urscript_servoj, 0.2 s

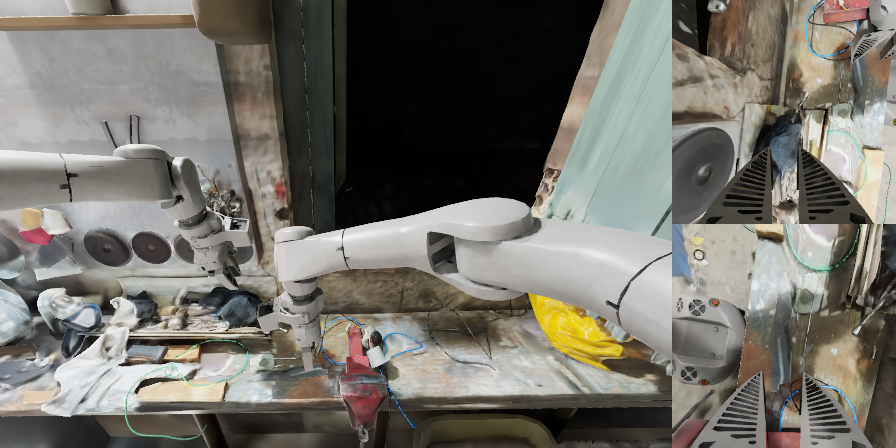R joints 30 3 -103 -73 29 -65 47, 502 103 73, 10 1 -100, 98 14 10, 48. L joints -59 63 118 -106 -25 42 -49, 619 297 227, 31 -6 -95, -95 -11 -31, 33. Base. Camera 57 24 700, 88 0 -48, 0 -100 -1
servoj([0.5320, 0.0578, -1.8048, -1.2700, 0.5057, -1.1346, 0.8208]) # right
rq_move(153) # right
servoj([-1.0327, 1.1033, 2.0670, -1.8498, -0.4301, 0.7342, -0.8623]) # left
rq_move(185) # left
set_base([0.000, 0.000, 0.0000])

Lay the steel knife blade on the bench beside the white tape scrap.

servoj([0.6139, -0.0103, -1.7786, -1.4021, 0.5350, -1.1957, 0.8468]) # right
rq_move(67) # right
rq_move(182) # left
set_base([0.000, 0.000, -0.0001])
